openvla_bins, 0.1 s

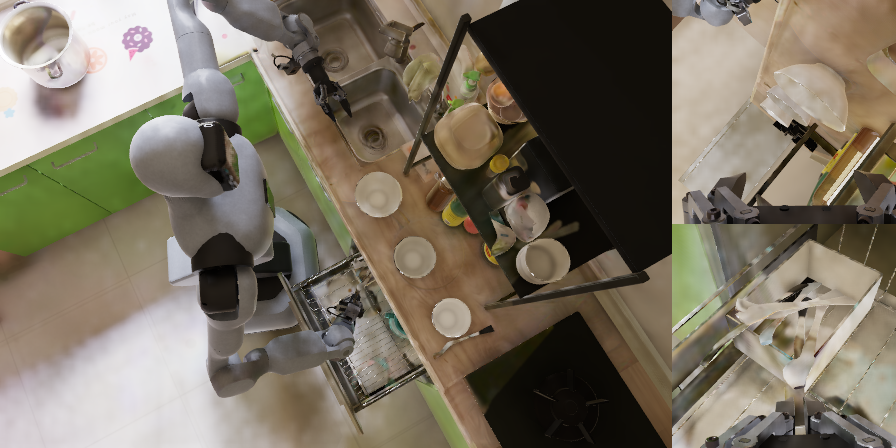R 78 255 1727, 25 -37 90, 92 39 -10, 8. L 20 -318 1422, 50 87 0, 57 -33 75, 85. Camera 1873, 0 -24 -97

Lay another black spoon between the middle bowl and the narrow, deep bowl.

122 135 118 129 128 128 0 128 128 128 128 128 128 244
